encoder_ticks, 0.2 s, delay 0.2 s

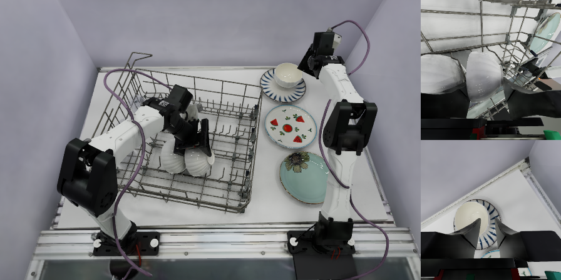R joints -2 140 129 -27 14 23, 645 -360 126, 75 -28 -60, -45 -88 -17, 36. L joints -27 98 74 -50 24 -26, 264 75 120, 5 -50 -87, -10 -87 49, 63. Camera -111 44 856, 50 0 -87, -1 -100 0
2020,3641,3518,1744,2209,2306,36,1738,3159,2894,1483,2325,1752,63

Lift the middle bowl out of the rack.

2020,3641,3518,1744,2209,2306,36,1804,3126,2838,1536,2472,1797,40
